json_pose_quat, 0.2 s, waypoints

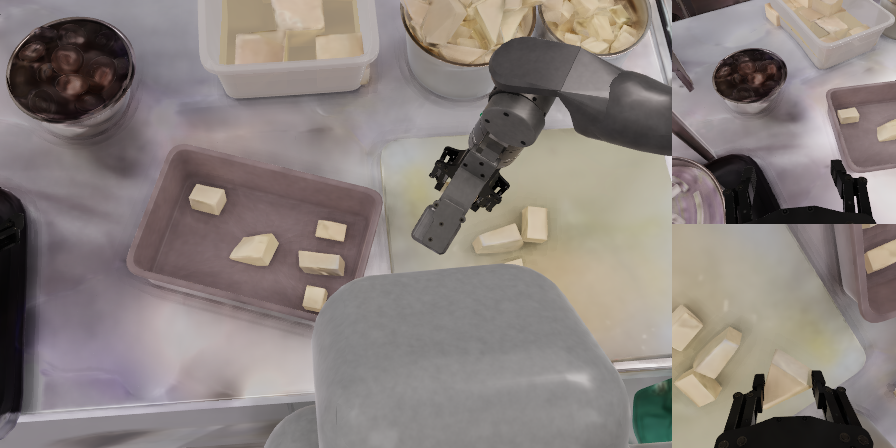R 415 -100 105, 9 11 -99, 55 82 14, 44. L 360 439 233, 76 -31 -57, -37 -93 1, 72. Camera -32 81 1051, 40 -2 -92, -6 -100 0
{"right": {"position": [0.415, -0.100, 0.105], "rotation": [0.027, 0.289, 0.955, 0.066], "gripper": 0.044}, "left": {"position": [0.360, 0.439, 0.233], "rotation": [0.094, 0.872, -0.165, 0.452], "gripper": 0.072}}

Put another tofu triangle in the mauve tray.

{"right": {"position": [0.417, -0.072, 0.104], "rotation": [0.026, 0.286, 0.956, 0.066], "gripper": 0.043}}
